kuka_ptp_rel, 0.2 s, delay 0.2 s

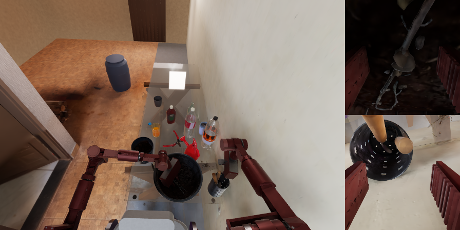R joints 80 104 -85 -104 13 -60 102, 360 -381 296, 9 -2 -100, 98 -18 9, 45. L joints -11 94 10 -86 -113 63 -145, 356 -106 74, -18 -29 -94, 87 -50 -1, 50. Camera -41 -58 1160, 68 -1 -73, 2 -100 3

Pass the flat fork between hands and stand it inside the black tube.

R: GRIP(44.9)
L: PTP_REL {A1 -2.80, A2 0.23, A3 -2.54, A4 1.74, A5 -2.41, A6 3.05, A7 0.25}
L: GRIP(50.2)
